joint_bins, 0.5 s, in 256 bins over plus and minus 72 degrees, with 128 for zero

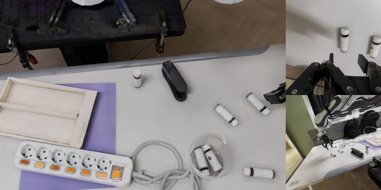R joints 15 66 46 -70 -34 102 -146, 460 482 105, -30 -13 -95, 42 -91 -1, 56. Camera 763 73 788, -45 6 -89, 14 99 0

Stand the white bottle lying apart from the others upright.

128 127 127 127 129 128 128 161
